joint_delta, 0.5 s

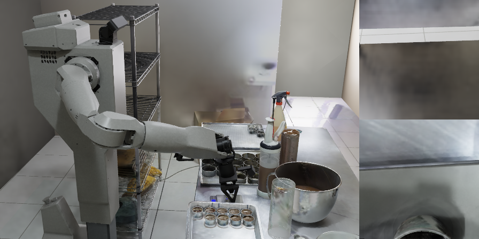R joints -76 -57 93 85 -125 -52 -41, 669 -342 48, 23 2 -97, 7 -100 -1, 65. L joints -31 3 2 -115 3 17 1, 447 237 -69, 93 -2 -38, -1 -100 1, 89. Torso joints -236. Camera 686 -1768 873, -14 93 -34, 99 15 0

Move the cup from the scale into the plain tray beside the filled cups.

R504503502496505503504498
